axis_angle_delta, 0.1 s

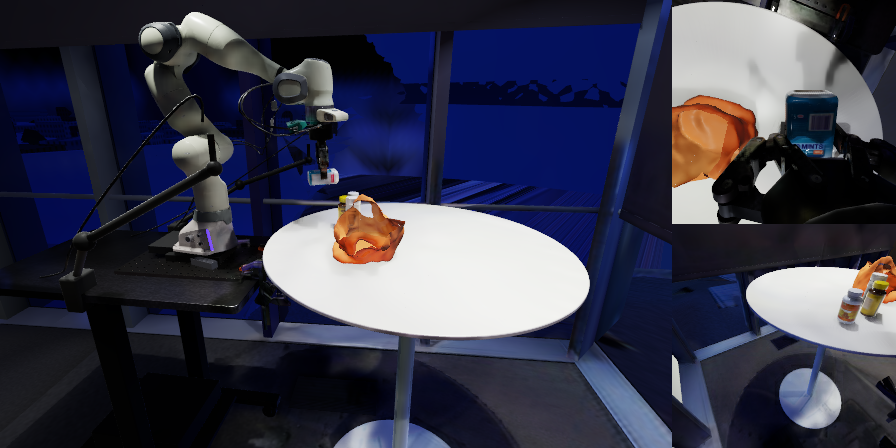R 394 15 190, 3 1 -100, -30 95 0, 58. Camera 626 -1136 435, -15 93 -33, 99 16 -1

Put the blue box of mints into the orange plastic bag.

position: 2.8 -3.7 1.2; rotation: -0.31 0.62 0.72 2.1; gripper: 1.8
